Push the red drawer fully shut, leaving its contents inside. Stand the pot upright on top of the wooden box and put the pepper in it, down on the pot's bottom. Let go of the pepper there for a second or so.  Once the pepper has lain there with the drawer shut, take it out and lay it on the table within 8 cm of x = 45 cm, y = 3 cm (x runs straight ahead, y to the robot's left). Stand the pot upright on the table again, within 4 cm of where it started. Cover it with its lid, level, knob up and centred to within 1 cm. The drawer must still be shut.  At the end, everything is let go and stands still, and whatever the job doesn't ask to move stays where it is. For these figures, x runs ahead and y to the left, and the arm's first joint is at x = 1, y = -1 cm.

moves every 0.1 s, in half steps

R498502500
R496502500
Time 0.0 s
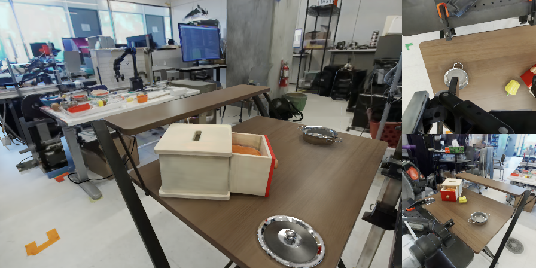C522 R601478355497600504420500440088e676377264

R486512498502494502500
R476520499502490502500
R456536495504482504500
R440550494506476504500
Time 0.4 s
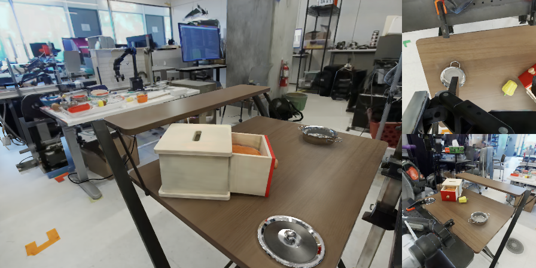C522 R598481355496600505423500437088e675376266

R420568492506468506500
R404582491506462508500
R390594489506456510500
R382604489506452512500
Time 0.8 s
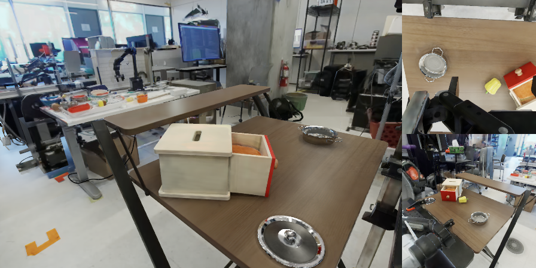C522 R585492353491599508436501423088e668374275

R378608489506450512500
R376610489506450512500
R380606491504452512500
R380598495504454512500
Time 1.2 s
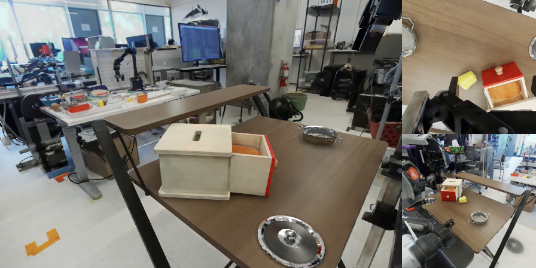C522 R569508349483598508457500410088e653374288

R388586501504460510500
R396578505504464510500
R412564506502470508500
R424552506502474508500
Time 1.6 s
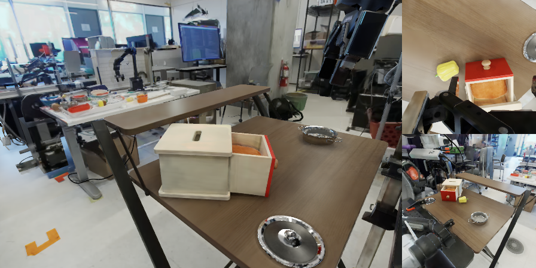C522 R556519348478597505473499404088e639378297

R440536508502480506500
R452524509502486506500
R466512511502490506500
R476504511502494504500
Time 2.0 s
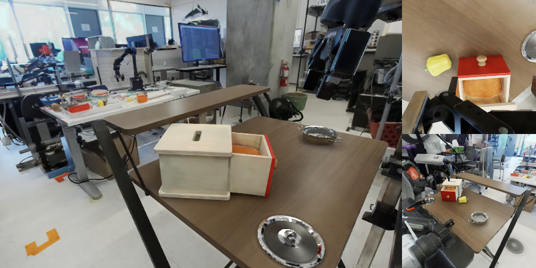C522 R551524348477597504480499402088e633380300

R482498510
R486496510
R486496510
R488496508
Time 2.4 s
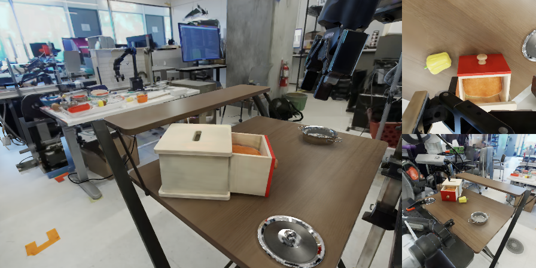C522 R550524348476597504481499402088e632381301

R490496508
R494498506
R496500504
hold
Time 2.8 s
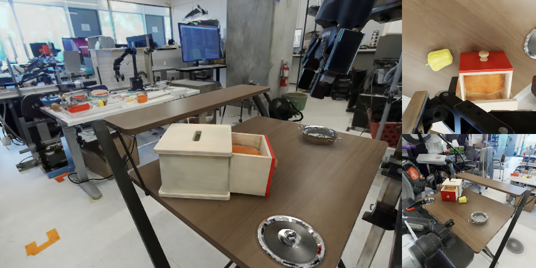C522 R549523349475597504482500402088e632381301

hold
hold
hold
hold
R500502500500500500460
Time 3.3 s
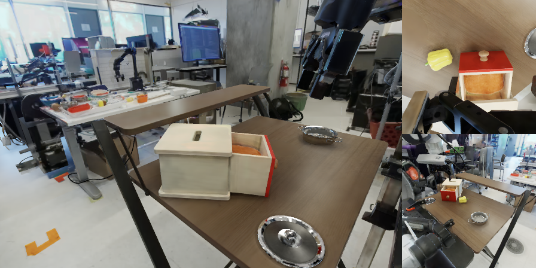C522 R549523349475597504482500402086e632381301

R500504500500500500460
R500520500500500500460
R500534498500500500460
R498562500500498500460
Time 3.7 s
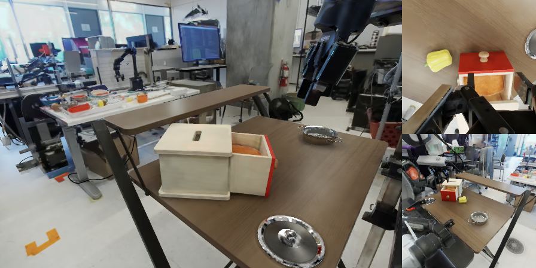C522 R549526349475597504482500402048e630382303

R496586500500498500460
R494614502500496500460
R490636502500496500468
R486642504500496500478
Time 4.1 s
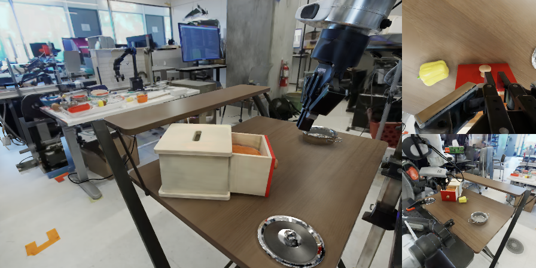C522 R549541348475597505483500401006e622390311

R484642504498498500488
R476622507
R470600509500498500500
R454568511
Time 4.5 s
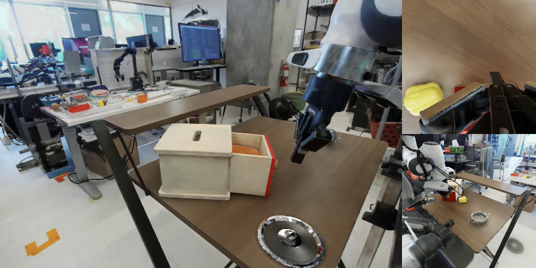C522 R548558349475597503483499401000e612402321

R442544512
R430520512
R426506514
R426500512
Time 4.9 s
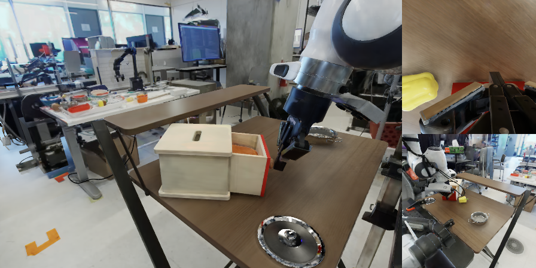C522 R539562350474596504485500401000e607408322

R426498512
R426498512
R428498512
R436500512
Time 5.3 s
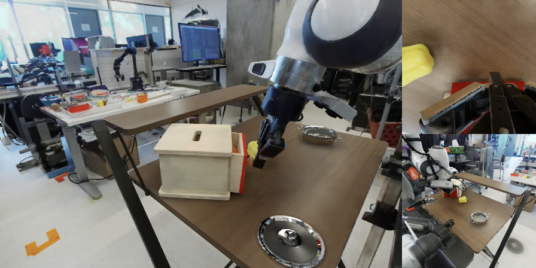C522 R528561352473596504485500401000e603410318

R442500510
R454500509
R464502507
R474502507
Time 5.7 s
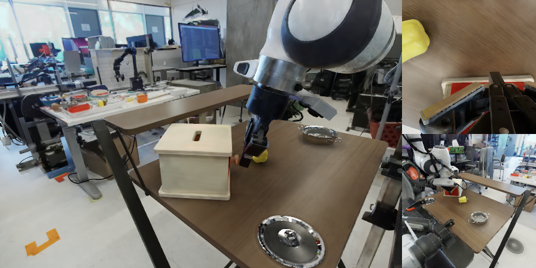C522 R521561353473596504485500401000e600412316

R482502504
R488502504
R490500504
R492498502
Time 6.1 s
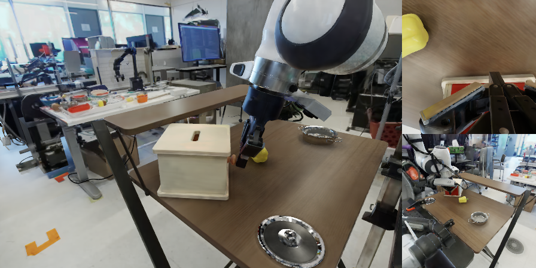C522 R520561353473596504485499401000e599413316

R494498502
R494496502
R496496502
R496496500
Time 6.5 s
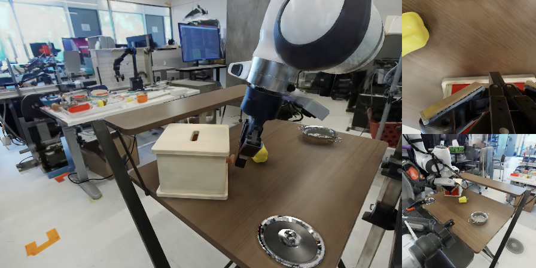C522 R519561353474597504485500401000e598414315

hold
hold
hold
hold
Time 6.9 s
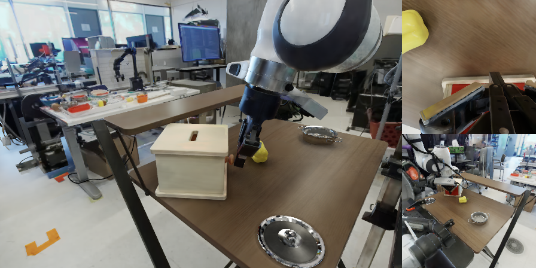C522 R519561353475597504485500401000e598413314

hold
R504498500
R506496500
R514484500498500498500
R524472499498500494500
R546452503498502490500
R566436506498506486500
R597432517496512484536
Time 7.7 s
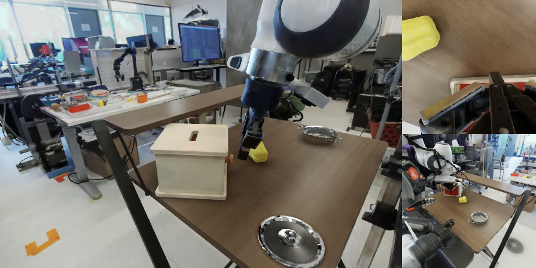C522 R522557356479598504483500401002e600410313

R619434527496518482536
R637450546496528484532
R648466560494534484522
R652482570494538486512
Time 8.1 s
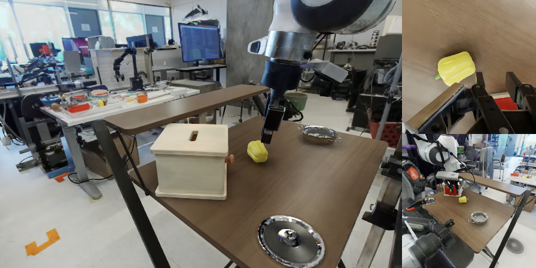C522 R539550366488599505469501405034e605403312

R650492574492540486500
R648496578492542488500
R644498578492542490500
R634502574492540492500
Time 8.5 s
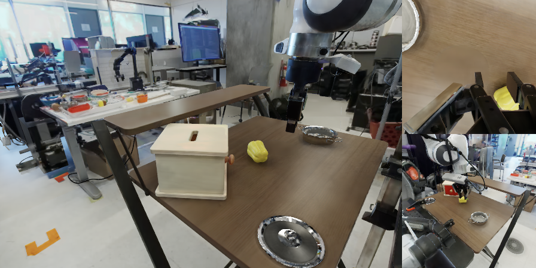C522 R560551382496600504450502414036e610401317

R626508569490538492500
R608522557490532494500
R591536550492526496500
R567548538494518498500
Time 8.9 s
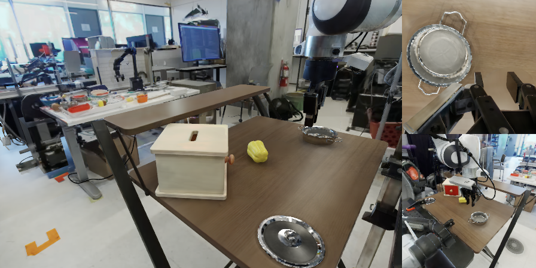C522 R578552392500600502437502423036e614402323

R549558531496514500500
R527554519496508500500
R512548512
R500536506
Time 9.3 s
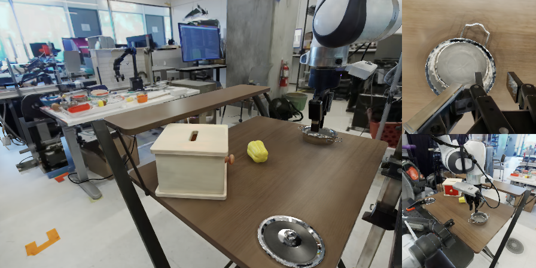C522 R584558396503600500433502426036e613406327

R494526502498500506500
R492518498498500506500
R494514498498500506500
R494512498498500506500
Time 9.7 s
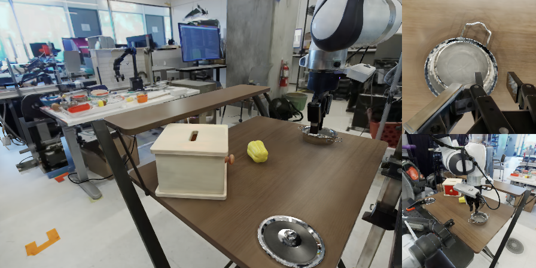C522 R584560396503600500433502426036e613407328

R496512496498500506500
R498510498
R500508500
R500504502
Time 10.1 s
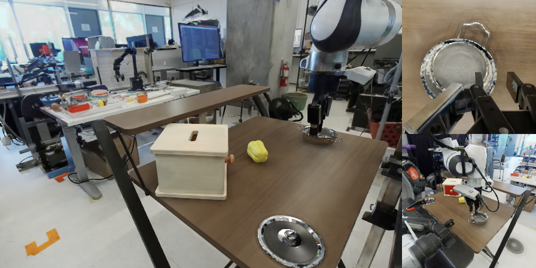C522 R583561396501600499433500426036e613407329

R498502500
hold
hold
hold
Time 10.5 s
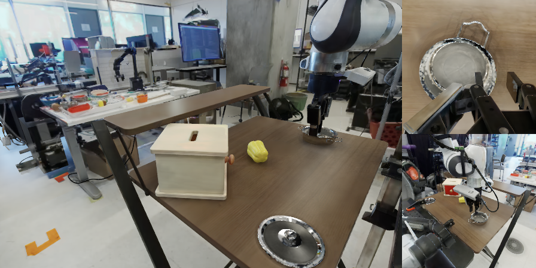C522 R583561396500600499433500426036e613408329

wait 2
R500502500
R500504500
R500514500
R500526498
R500534498
R498538498
R498534502
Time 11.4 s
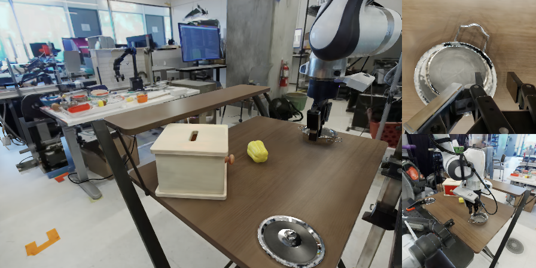C522 R583565395501600499433500426036e612410330

R498526504
R498516504
R498510504
R498504502
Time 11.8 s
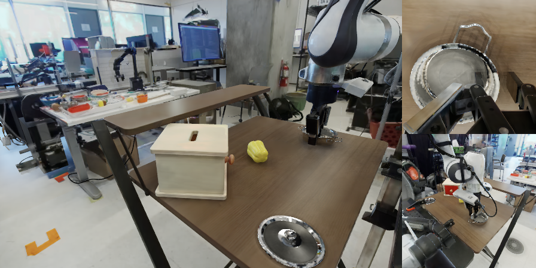C522 R583568395501600499433500426036e611412332

hold
hold
hold
R500502502500500502464
R500502502500500500464
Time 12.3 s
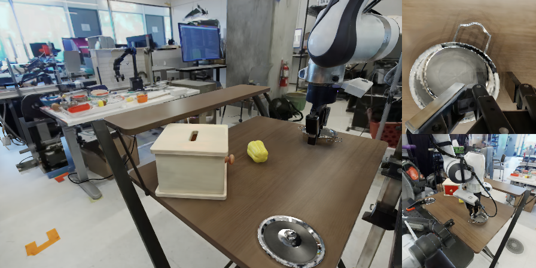C522 R583568396500600499433500426026e612413332

R502502500500500500468
R500500500500500500479
R500500498500500500489
R500500498500500500490
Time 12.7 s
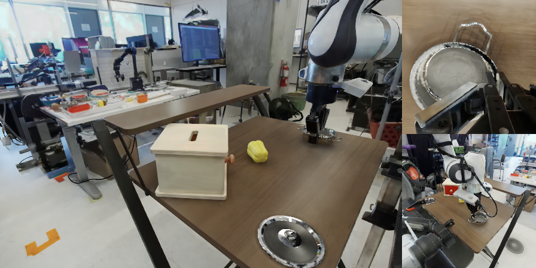C522 R583568396500600500433500426010e612412332

R502498498500500500490
R502496496500500500490
R502482496
R502466496
R498436494
R498406492
R488378482
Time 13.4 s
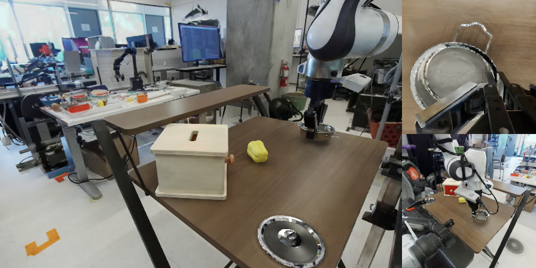C522 R581563398499600501433500426010e613410330

R479358469
R457362449
R438372434498502494490
R414398418498502494490
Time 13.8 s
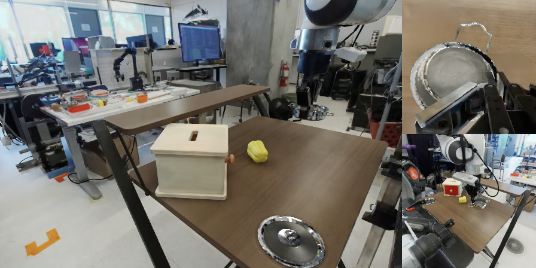C522 R571546394498600501434499425010e614401322

R396420411498502494490
R383438409498504494490
R374448413498504494490
R368450422500504494490
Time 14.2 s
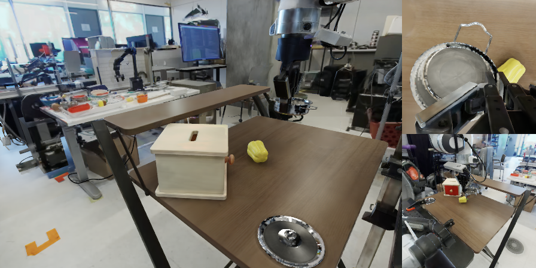C522 R550538380497600499434498425010e611398313

R362452426500504494490
R358458430500504492490
R356466432502504492490
R352476436502504492490
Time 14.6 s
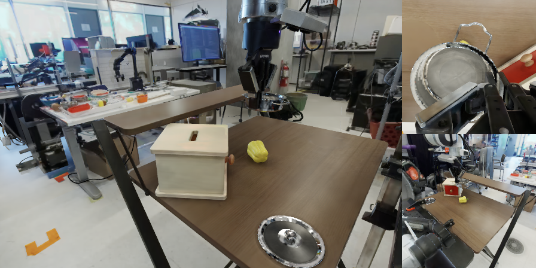C522 R527532367497600498434496425009e606400308

R350484436504504492490
R352494440504504492490
R354500444504504492490
R365508452504504492490
